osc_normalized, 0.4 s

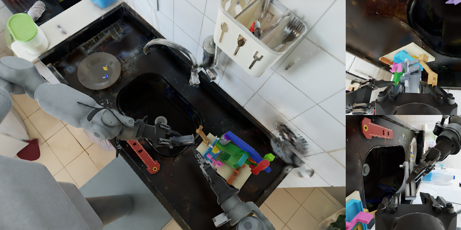R 440 -118 324, 20 93 -29, -4 30 95, 44. L 440 -49 302, 56 -65 -51, 66 72 -20, 29. Camera 293 -157 1080, 23 25 -94, 73 -68 0

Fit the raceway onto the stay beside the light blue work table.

[0.025, 0.147, -0.031, -0.010, -0.002, -0.003, -0.01, 0.007, -0.002, 0.002, 0.003, -0.004, 0.001, 1.00]
